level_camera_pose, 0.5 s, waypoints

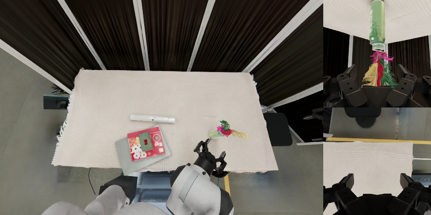R 649 554 104, 0 100 0, 0 0 -100, 85. L 257 631 33, 66 36 66, -71 2 70, 75. Camera 859, 0 94 34, 100 0 0
R662638276500600500500500400085 L564658258566536566429502570075

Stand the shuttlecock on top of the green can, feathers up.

L564657258566536566429501570075
